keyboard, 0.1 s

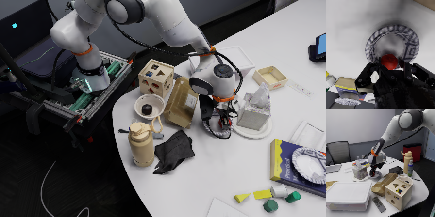R 297 810 546, 23 97 0, 2 0 100, 64. Camera 834, 0 79 62, 100 0 0

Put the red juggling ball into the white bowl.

> x40
